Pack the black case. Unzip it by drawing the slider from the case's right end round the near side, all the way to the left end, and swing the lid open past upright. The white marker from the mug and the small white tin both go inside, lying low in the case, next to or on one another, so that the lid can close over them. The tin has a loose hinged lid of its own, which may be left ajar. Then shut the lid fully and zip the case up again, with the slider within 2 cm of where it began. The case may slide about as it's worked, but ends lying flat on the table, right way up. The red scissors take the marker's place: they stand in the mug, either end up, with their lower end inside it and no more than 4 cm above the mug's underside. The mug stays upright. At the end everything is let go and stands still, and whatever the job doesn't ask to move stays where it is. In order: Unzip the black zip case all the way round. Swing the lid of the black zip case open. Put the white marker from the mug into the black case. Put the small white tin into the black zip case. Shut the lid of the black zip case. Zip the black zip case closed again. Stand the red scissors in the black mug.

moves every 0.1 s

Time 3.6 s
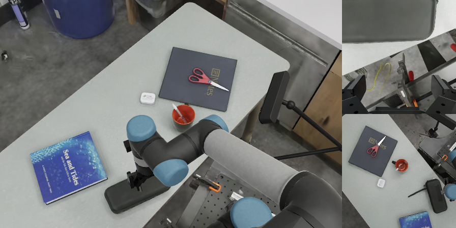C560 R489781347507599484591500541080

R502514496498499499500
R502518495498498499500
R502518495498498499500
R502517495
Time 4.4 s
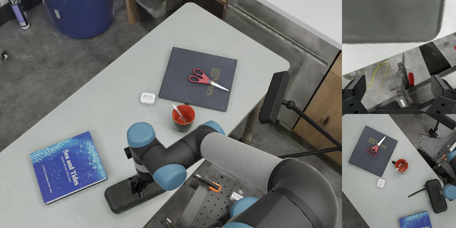C560 R489791346509598482590500543080

R501509496
R501509496498499499500
R502510496
R502509496
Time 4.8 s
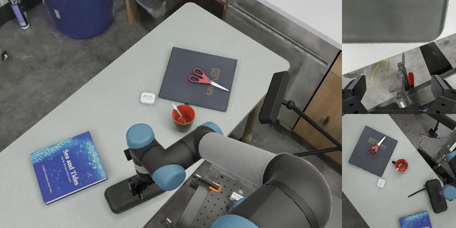C560 R489793345510598481590500544080

R502508497
R502507497
R502507497498499499500
R502507496
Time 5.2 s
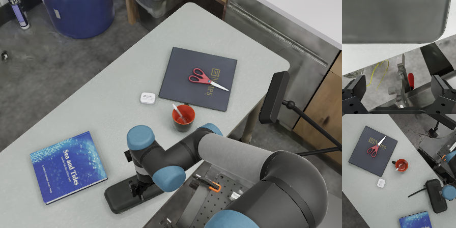C560 R489795345510597480589500545080

R501506497
R501505497
R501505497
R502505497
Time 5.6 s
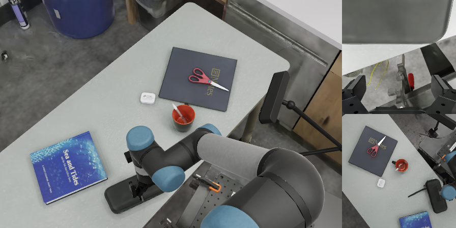C560 R489796345510597480589500545080

R502505497
R502505497
R501505497
R501505497
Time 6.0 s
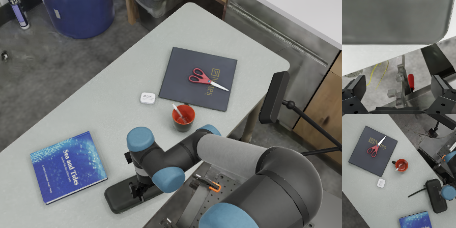C560 R489798345510597480589500545080

R502504497
R502504496
R502505496498499500500
R502505497
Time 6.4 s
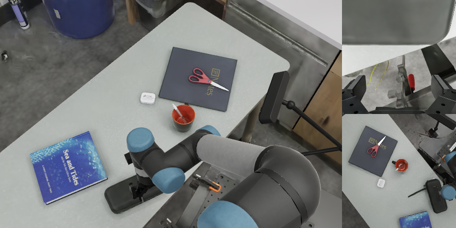C560 R489799344510597479589500546080

R502505497
R502503497
R502503497
R502502497
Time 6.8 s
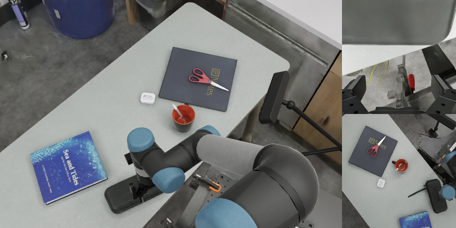C560 R489799344510597479589501546080

R502502498
hold
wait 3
R500506499
R499512499
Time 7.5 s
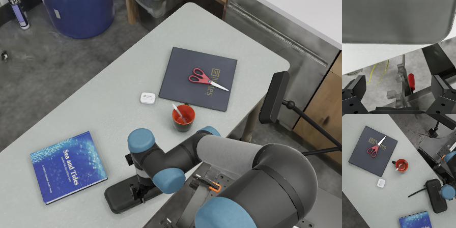C560 R490801344511597478589501546080

R499517500
R499516500
R500516500
R499512500
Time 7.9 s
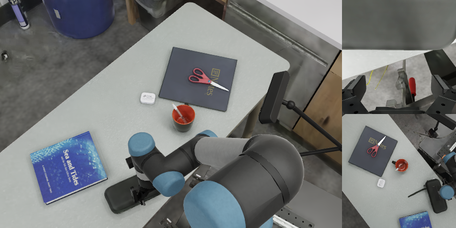C560 R490806344511597478589501546080

R499513500
R499514500
R500517500
R499516500
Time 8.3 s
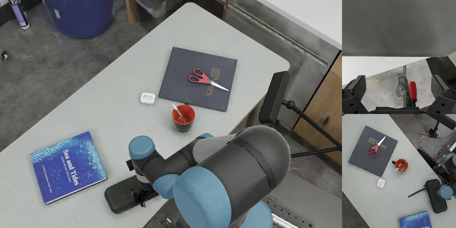C560 R489812344511597478589501546080

R499516500
R499516500
R500517500
R500517500
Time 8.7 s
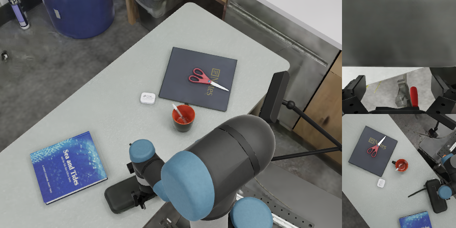C560 R489818344511597478589501546080

R500514500
R498508504
R496503507
R496500513500497500500
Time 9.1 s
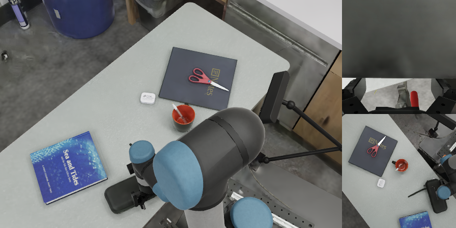C560 R489820345511597478589501546080

R497500515500493500500
R498500517501490500500
R498500515501491500500
R497499514501492500500
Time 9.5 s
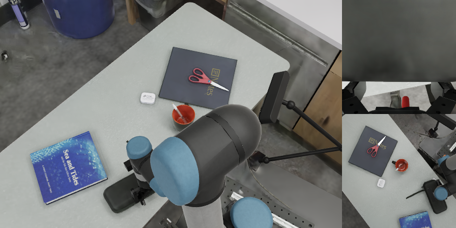C560 R488821349513597479584500554080

R496499513500493500500
R500500500500500500500
R500500500
R504500488500504500500
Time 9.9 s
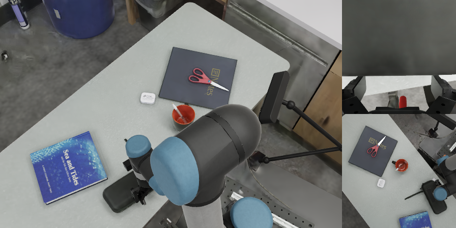C560 R489821349514597479582501557080

R502500492
R500499498
hold
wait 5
R497499505501497500500
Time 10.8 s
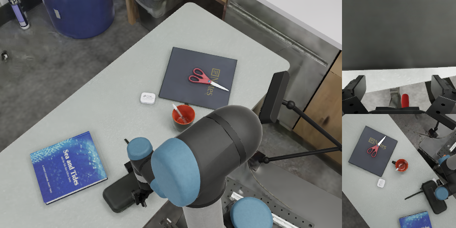C560 R489821348513597479583501556080

R495499509502494500500
R494499511502495500500
R495499508
R496499508500498500500
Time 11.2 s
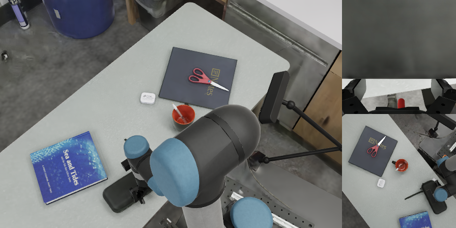C560 R487820351514597481580500560080

R497500508499496500500
R498500509499495500500
R498500509500495499500
R498500507500495499500
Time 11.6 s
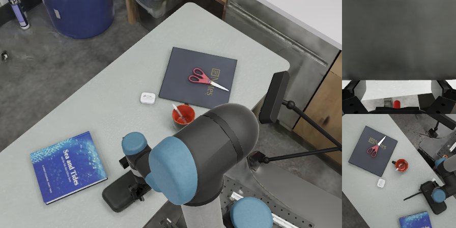C560 R486820354515597482577500564080

R498501507500495500500
R498501507500495500500
R498501507500496500500
R498500506500496500500
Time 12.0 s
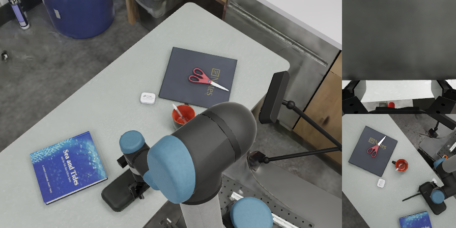C560 R485820356516597483573500569080

R498500506500496500500
R498500506500496500500
R499501505
R499501504499498500500
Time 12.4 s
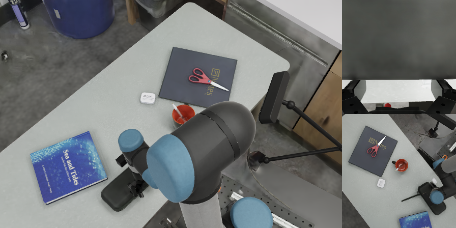C560 R485819357517597484570500571080

R499501504500498499500
R498501504
R499501503500498500500
R498501503
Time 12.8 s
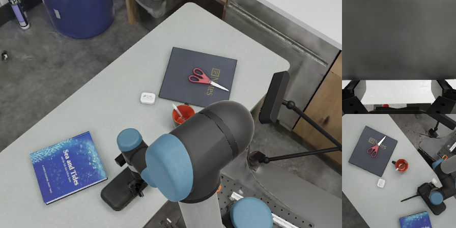C560 R484819358517597484568500573080

R498500503500498500500
R498500503500498500500
R499501503
R499501503499498500500
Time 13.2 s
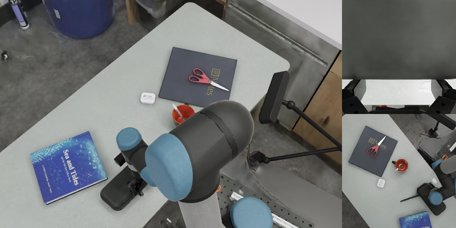C560 R484819359518597484567500575080

R498501504500498500500
R498500504
R499501504500498500500
R499501503
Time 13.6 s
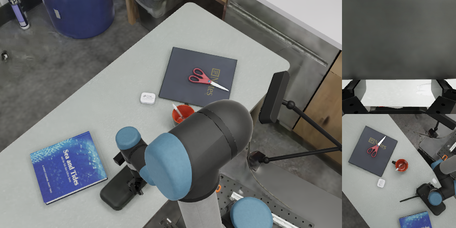C560 R483819360518597485565500576080

R499501502
hold
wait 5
R502495499
R505490496
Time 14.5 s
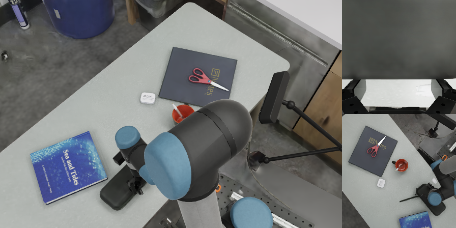C560 R484819360518597485565500576080

R507486495
R506489495
R504488498
R502486499
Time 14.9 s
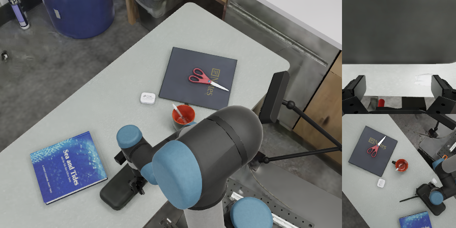C560 R485814359518597485564500576080

R502483500
R501482501
R501482501
R500486501
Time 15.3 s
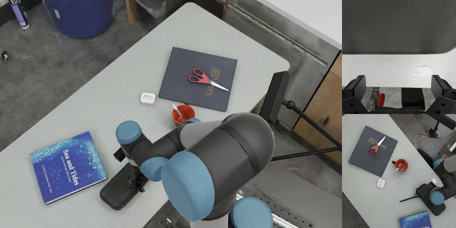C560 R485809359518597484564500576080

R500488504499494502460
R500489507498488504460
R499488510498483507460
R498490511497482508460
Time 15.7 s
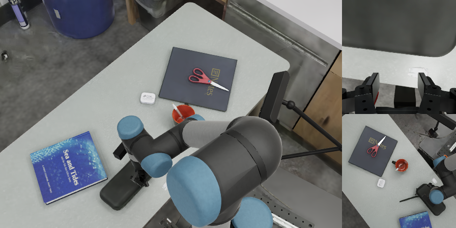C560 R485805362515598485552505585042

R498491513497481509472
R498492514496480508483
R498493515497481508500
R497494515497482508500
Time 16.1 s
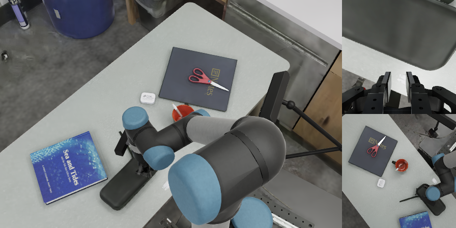C560 R484802367509598483529513595020

R499496511498488506500
R498497511498487506500
R498497511497485506500
R498497513496480508500
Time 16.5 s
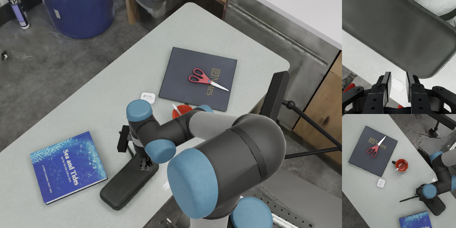C560 R483801371505598481509518598020

R499498512496481508500
R499499511497481509500
R498499511497481509500
R498499511496480508500
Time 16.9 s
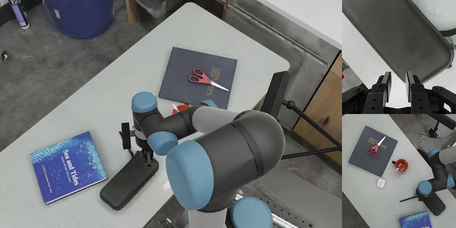C560 R483801376500598478483522596020

R498499512496480508500
R498500513496480508500
R498500513496480509500
R498500513496480508500
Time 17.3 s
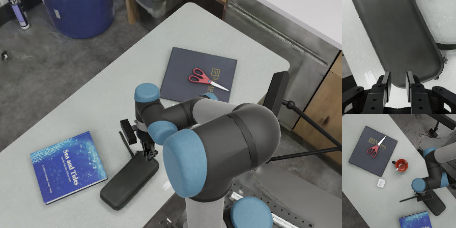C560 R482801380496596473457523587020

R498500512496481508500
R498501512496481508500
R498501512496481508500
R499501511496480509500
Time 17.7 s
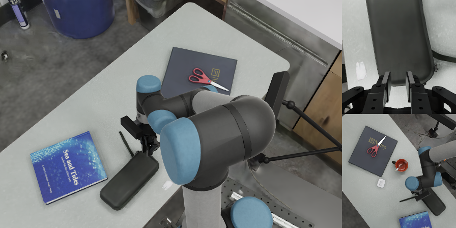C560 R481801385494594467435522573020

R499501511497480509500
R499502511496481508500
R498503512497481508500
R498504513496482507500
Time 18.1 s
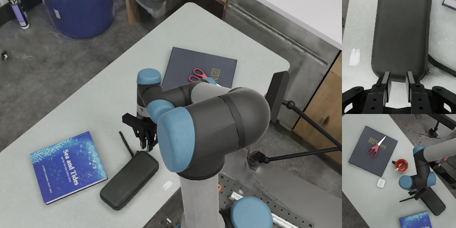C560 R481802389494592461417517553020

R498505514497483508500
R499504511497488505500
R499505510497487506500
R499506510497486506500
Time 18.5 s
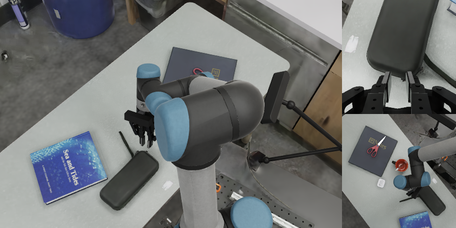C560 R480803393494590458409512540020

R499506510498487505500
R500506508498489505500
R500506508498489505500
R499507508497487506500
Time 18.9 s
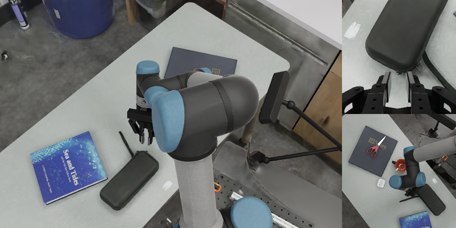C560 R480805397495589454403506522020

R499507507497488505500
R500507505498489504500
R500506504498490504500
R500505503499492503500
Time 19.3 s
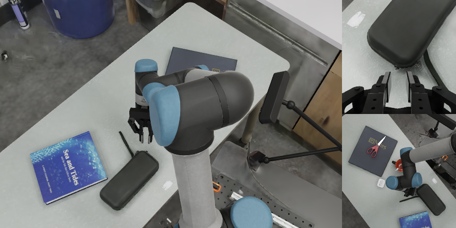C560 R479808399497587451400501508020

R500505502499496502500
R500506501
R500506500
R500506500
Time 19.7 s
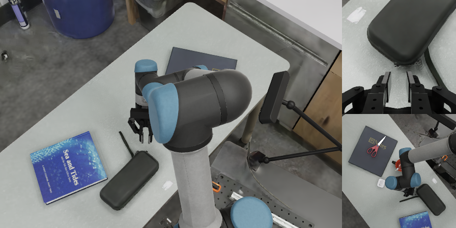C560 R479810400497587451400500506020

R500505500
R500505500
R500504500
R500504500
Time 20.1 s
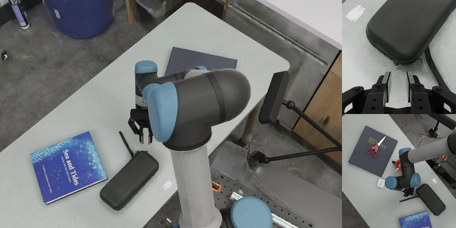C560 R479811400497587451400500506020

R500503500
R500503500
R501503499
R501504500
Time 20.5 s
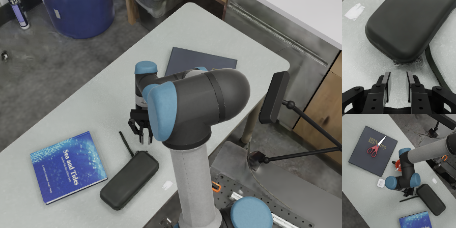C560 R479812400497587451400500506020

R500504500
R500504500
R500503499
R500503499
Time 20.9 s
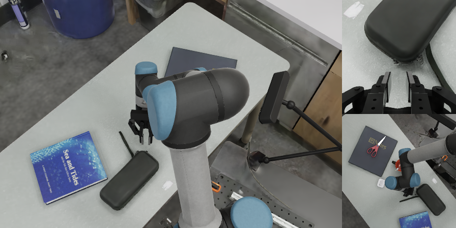C560 R479813400497587451400500506020

R501503499
R501504499
R501503499
R500502498
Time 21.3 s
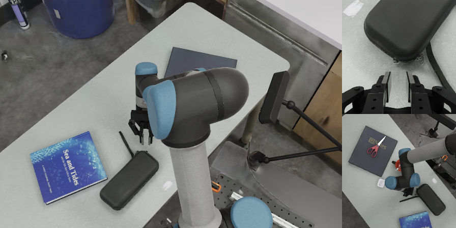C560 R479814400497587451400499506020

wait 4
R500503498
R501505496
R501507495
R500507495
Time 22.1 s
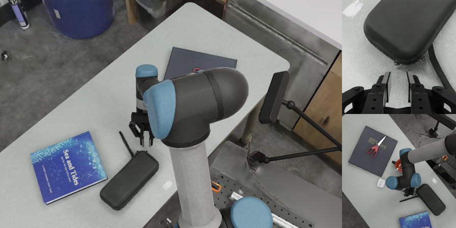C560 R480816399497587451400500506020

R500506496
R500505496
R500505496
R500505496
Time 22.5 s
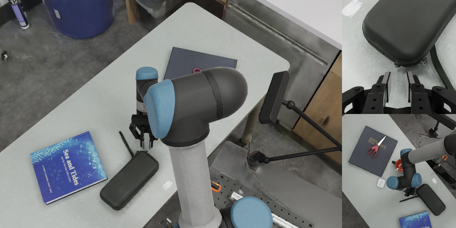C560 R480817398497587451400500506020

R500504497
R500504497
R499504497
R499503497
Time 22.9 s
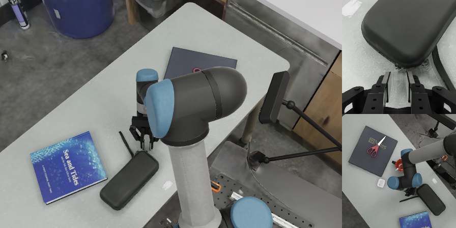C560 R480819397497587451400500506020

R499503498
R500503498
R500503498
R500502498
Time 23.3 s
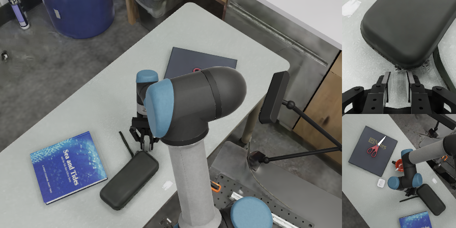C560 R480820397497587451400500506020

R499502498
R499502498
R499503497
R500503497
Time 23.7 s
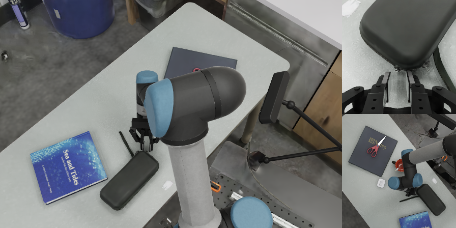C560 R480820396497587451400500506020

R500503497
R500503498
R499502499
hold
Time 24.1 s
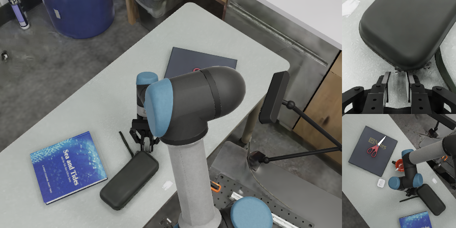C560 R480821396497587451400500506020

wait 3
R500501499
R500501498
hold
hold
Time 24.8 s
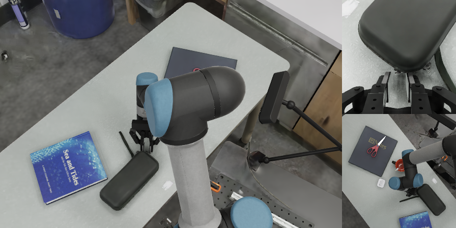C560 R480821395497587451400500506020

R500500500500500500494
R500500500500500500494
R500500500500500500495
hold
